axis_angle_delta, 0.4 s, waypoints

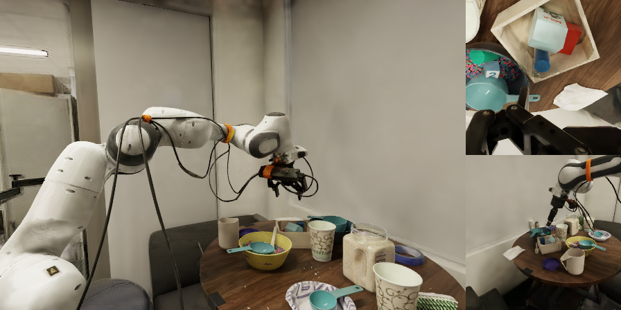R 754 141 177, 32 20 -93, -51 86 1, 88. Camera 181 -563 406, 43 90 -6, 90 -43 -2

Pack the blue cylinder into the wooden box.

position: 0.4 -0.1 0.0; rotation: -0.83 0.16 -0.54 0.9; gripper: 8.8
